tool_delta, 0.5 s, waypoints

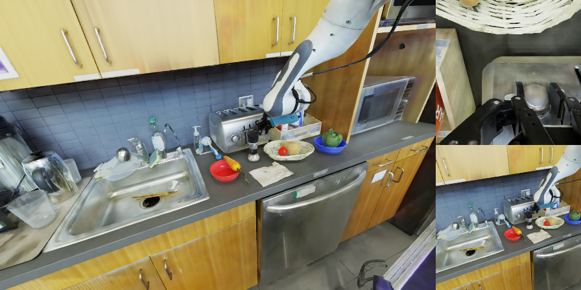R 211 346 829, -19 88 43, -94 -5 -33, 34. Camera 451, -5 43 90, 99 12 0

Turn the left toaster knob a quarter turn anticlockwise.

R493503476500500499516
